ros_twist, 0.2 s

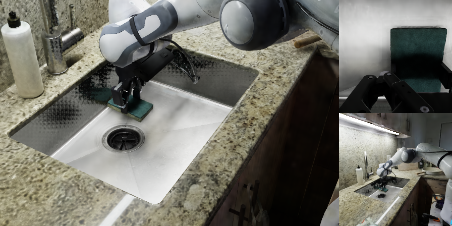R 718 -251 16, 0 1 -100, 0 100 1, 61. Camera 125 557 779, 39 -68 -62, -87 -50 0

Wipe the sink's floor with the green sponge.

twist: {linear: {x: -0.001, y: 0.002, z: -0.002}, angular: {x: 0.00, y: 0.00, z: 0.00}}
gripper: {position: 0.022}
